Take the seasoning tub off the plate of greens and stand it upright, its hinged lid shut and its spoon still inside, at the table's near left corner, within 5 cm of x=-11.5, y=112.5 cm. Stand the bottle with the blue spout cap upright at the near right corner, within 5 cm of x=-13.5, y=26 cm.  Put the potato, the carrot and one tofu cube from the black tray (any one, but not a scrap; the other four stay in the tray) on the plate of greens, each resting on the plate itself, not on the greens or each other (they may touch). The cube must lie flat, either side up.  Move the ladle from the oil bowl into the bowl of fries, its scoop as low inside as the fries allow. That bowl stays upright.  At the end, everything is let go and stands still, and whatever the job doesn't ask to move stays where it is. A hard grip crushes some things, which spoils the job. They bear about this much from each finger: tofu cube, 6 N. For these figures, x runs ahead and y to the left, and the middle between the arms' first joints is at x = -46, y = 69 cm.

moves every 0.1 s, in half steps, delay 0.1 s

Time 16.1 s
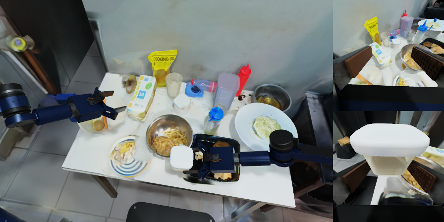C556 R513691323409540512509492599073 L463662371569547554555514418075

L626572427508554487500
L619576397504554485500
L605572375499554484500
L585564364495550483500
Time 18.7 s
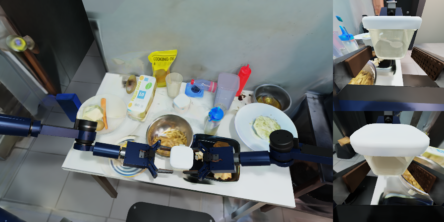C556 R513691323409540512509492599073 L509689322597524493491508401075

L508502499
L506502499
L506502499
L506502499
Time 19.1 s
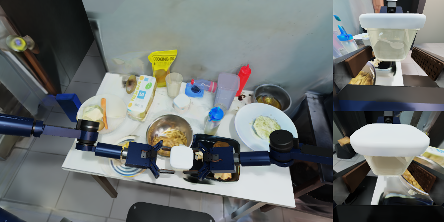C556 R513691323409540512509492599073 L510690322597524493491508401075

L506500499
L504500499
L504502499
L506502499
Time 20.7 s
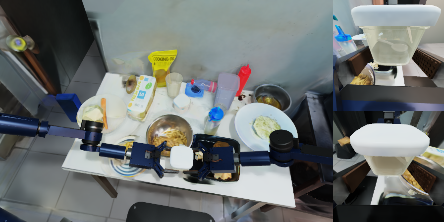C556 R513691323409540512509492599073 L513691322597523493491508401072

L500500500500500500495
L500500500500500500506
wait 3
R500500500500500500514
hold
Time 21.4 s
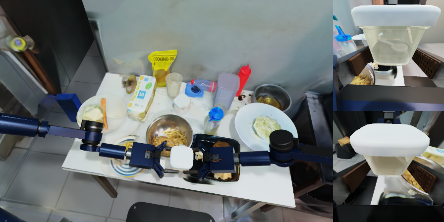C556 R513691323409540512509492599073 L513691322597523493491508401072

hold
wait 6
R528488497
R576468492
R584466492
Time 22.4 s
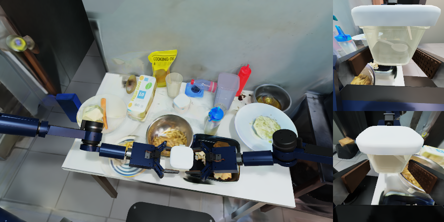C556 R520688322409539511509492599074 L513690322597523493491508401072

R543484501
R511496504
hold
hold
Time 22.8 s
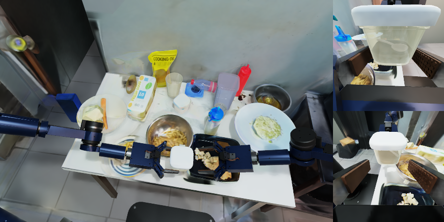C556 R526685322409540512509492599074 L513691322597523493491508401072

hold
L491502510
L464508538500496498500
L427518573499492496500
L390528593499488496500
L362532596501488496500
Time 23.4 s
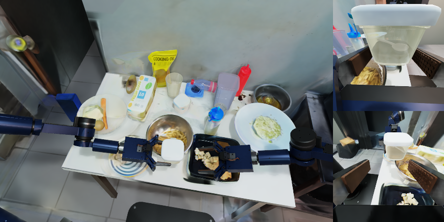C556 R526685322409540512509492599074 L499693335598520498496508400072

L340534587502490498500
L333530568500492502500
L345522544
L373516527
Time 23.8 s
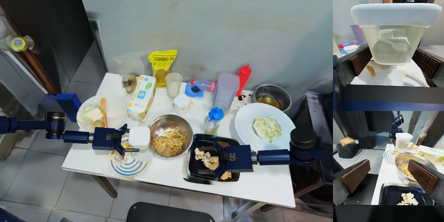C556 R526685322409540512509492599074 L466698350598519502501508400072

L421510515501498504500
L471506507
L494500501
hold
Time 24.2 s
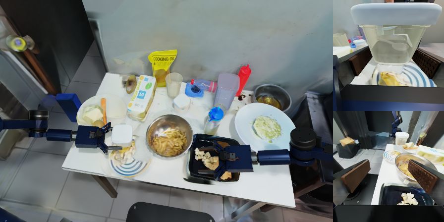C556 R526685322409540512509492599074 L456700351598520503502508400072

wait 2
L480512503498498500500
L428542508494492499500
L367574506489486498500
L322588493490480500500
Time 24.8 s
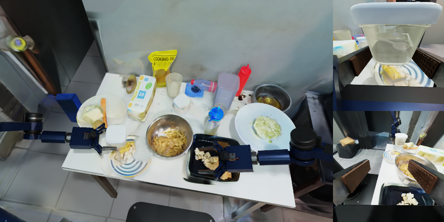C556 R526685322409540512509492599074 L441707353598519508507504400072

L307582475492480501500
L334562465494484503500
L394538473499490504500
L457516487
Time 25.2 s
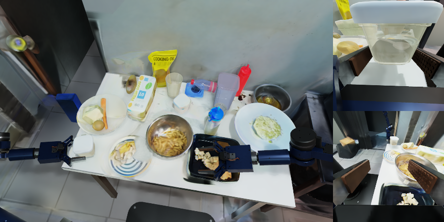C556 R526685322409540512509492599074 L407720347596521518519501402072

L491504497
hold
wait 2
L500516500
L500546500
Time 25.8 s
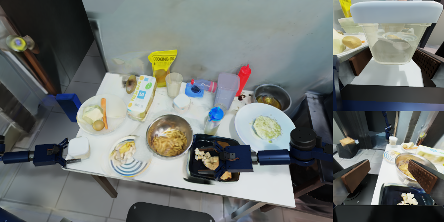C556 R526685322409540512509492599074 L406721347596521519519501402071

L502550498
L502526500
L502506500
hold
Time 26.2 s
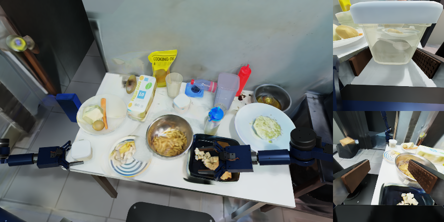C556 R526685322409540512509492599074 L406728347596521519519501402071

hold
hold
L500500500500500500514
hold
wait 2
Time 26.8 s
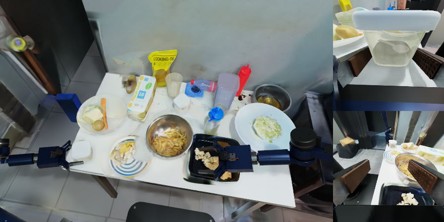C556 R526685322409540512509492599074 L406728347596521519519501402073

hold
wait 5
L496504499
L491506497
L483504497
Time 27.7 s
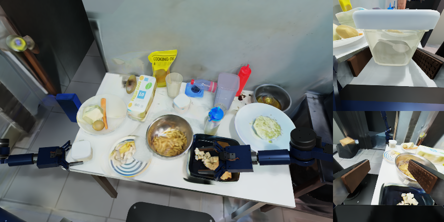C556 R526685322409540512509492599074 L406728347596521519519501402073

L477502496
L473502494
L473502494
L473500496
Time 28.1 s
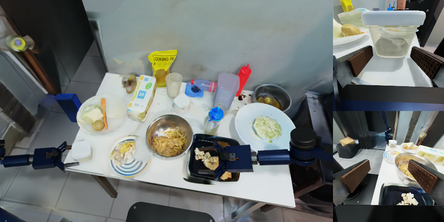C556 R526685322409540512509492599074 L400729346596520519519501402073

L475500496
L481502495
L485492496
L486480498
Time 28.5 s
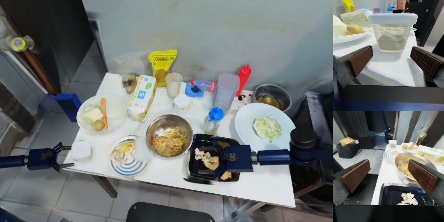C556 R526685322409540512509492599074 L396728345596520519519501402073

L486476498
L486476498
L486476498
L486476498
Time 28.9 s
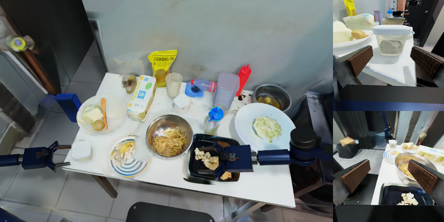C556 R526685322409540512509492599074 L393723344596520519519501402073

L486478498
L492488499
hold
hold
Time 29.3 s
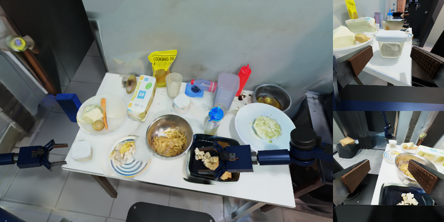C556 R526685322409540512509492599074 L391720344596520519519501402073

hold
R517508532498508500500
R568522604494530499500
R630534673489552496500
R674538696487560496500
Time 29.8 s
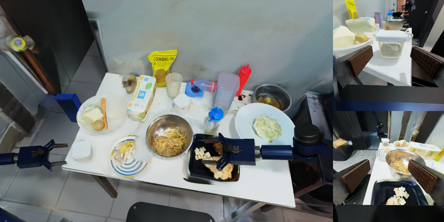C556 R540689343414541529530496595074 L391720344596521519519501402073

R681532673491556497500
R630520610496538499500
R553508540498516500500
R509502507
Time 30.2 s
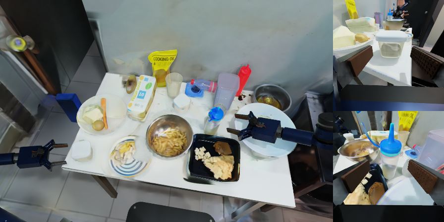C556 R567693368426544551556500583074 L391720344596520519519501402073

hold
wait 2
R484512515
R443536548
R405554564
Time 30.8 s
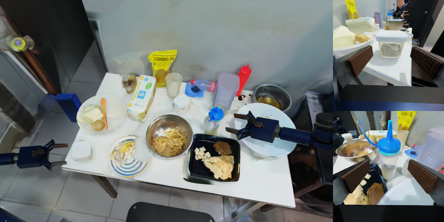C556 R562698373426544551557500582074 L391720344596520519519501402073

R414544547
R452520516
R486504500
hold
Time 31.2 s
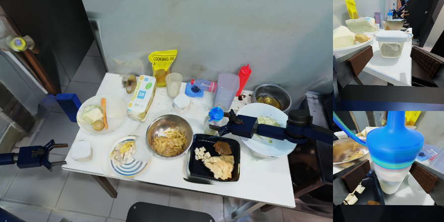C556 R551703378426544550556501583074 L391720344596520519519501402073

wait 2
R500500500500500500495
R500500500500500500495
R500500500500500500495
R500500500500500500492
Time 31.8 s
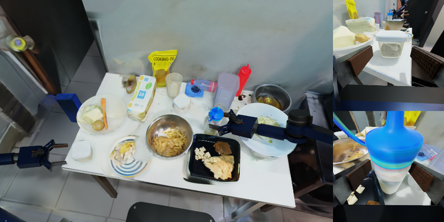C556 R551703378426544550556501583069 L391720344596520519519501402073

R500500500500500500492
R500500500500500500492
R500500500500500500492
R500500500500500500495
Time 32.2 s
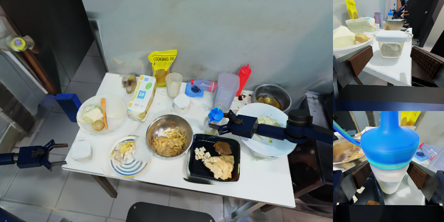C556 R551703378426544550556501583063 L391720344596520519519501402073

R500500500500500500495
R500488500500500500506
R500476500
R502472502
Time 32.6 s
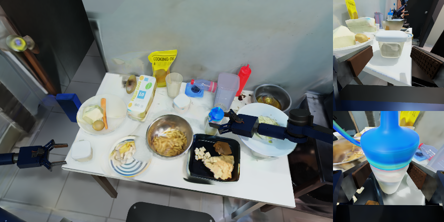C556 R551701378426544550556500583063 L391720344596520519519501402073

R500470500
R500470500
R500470502
R500472502
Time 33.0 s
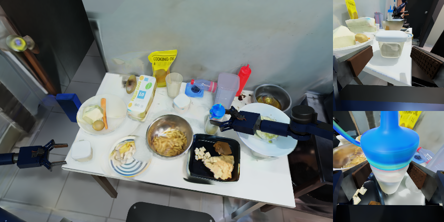C556 R551695378426544550556501583063 L391720344596520519519501402073

R500472500
R500482500
R500494502
hold
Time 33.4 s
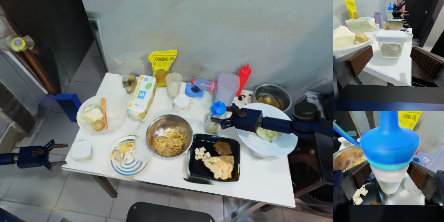C556 R551692378426544550556500583063 L391720344596520519519501402073

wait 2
R507500481500496500500
R525496431499488504500
R545482379499480508500
R552462351502476514500
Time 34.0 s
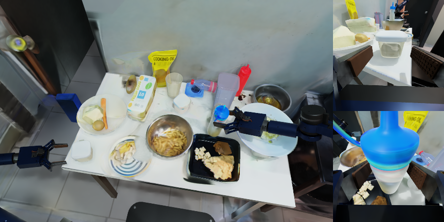C556 R555689364420541543547502588063 L391720344596520519519501402073

R551440352507480517500
R539436380509488517500
R531454430508494511500
R516484477
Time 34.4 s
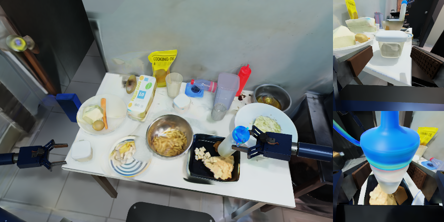C556 R563677338411529535536501593063 L391720344596520519519501402073

R504498497
hold
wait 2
R507506495498502500500
R529518481496508501500
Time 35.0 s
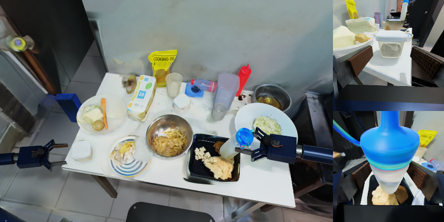C556 R563676338411529535537501593063 L391720344596520519519501402073

R557532464494514503500
R581544452492520501500
R601554439490526500500
R615554432489530498500
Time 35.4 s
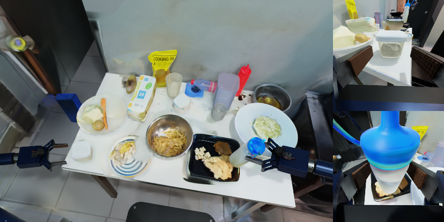C556 R579684328416529546549506587063 L391720344596520519519501402073

R624548431490534491500
R624544429491534485500
R619534434493532483500
R602526443495526483500
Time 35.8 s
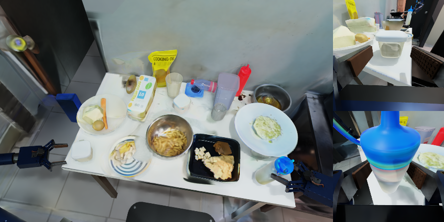C556 R604692314432538563569504572063 L391720344596520519519501402073

R580518454495520485500
R548510472496512490500
R520504489
R504502497
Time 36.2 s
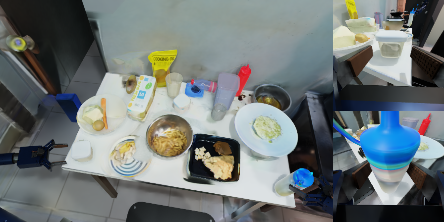C556 R615695307442544568576500565063 L391720344596520519519501402073

hold
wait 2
R500514500
R500544500
R498550498
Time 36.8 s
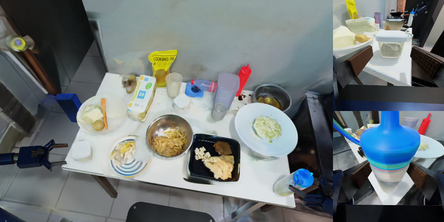C556 R615699308442544568576499565063 L391720344596520519519501402073

R495524497
R498506498
hold
hold
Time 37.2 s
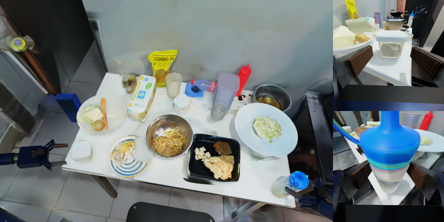C556 R615702307441544568576500565063 L391720344596520519519501402073

hold
R500500500500500500514
R500500500500500500512
R500500500500500500510
hold
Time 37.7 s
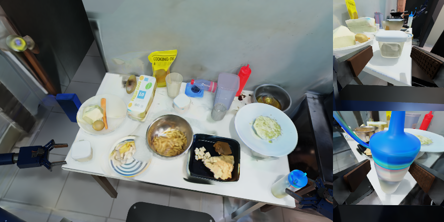C556 R615702307441544568576500565073 L391720344596520519519501402073

hold
hold
hold
R507494493
R514488486
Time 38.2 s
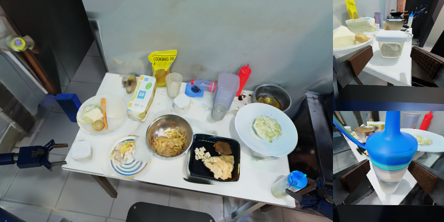C556 R615701307441544568576500565074 L391720344596520519519501402073

R517486483
R517486481
R517488481
R517488481
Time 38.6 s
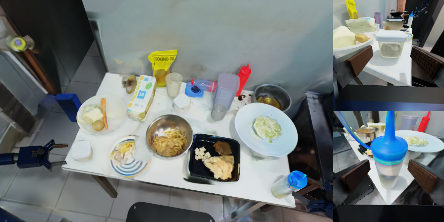C556 R619698303441544568576500565074 L391720344596520519519501402073

R517488481
R512492488
R507486493
R505476493
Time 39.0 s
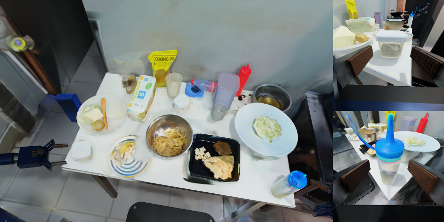C556 R621695300441544568576500565074 L391720344596520519519501402073

R505474495
R505474495
R505474495
R505478495
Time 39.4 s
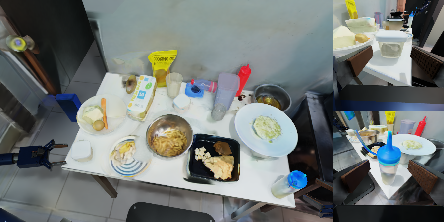C556 R622690299441544568576500565074 L391720344596520519519501402073

R505478495
R505474495
R505474495
R505474495
